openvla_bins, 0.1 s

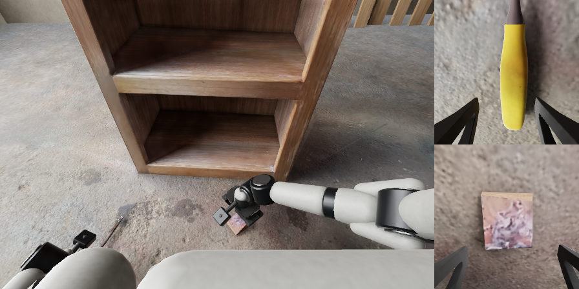R 84 246 760, 2 70 71, -62 -55 56, 89. L -423 384 617, -20 64 74, 92 39 -8, 55. Base. Camera 770, 0 -70 -71

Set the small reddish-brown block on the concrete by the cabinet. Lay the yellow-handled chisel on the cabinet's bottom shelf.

127 129 130 129 127 128 252 127 128 131 129 128 129 160 128 128 128
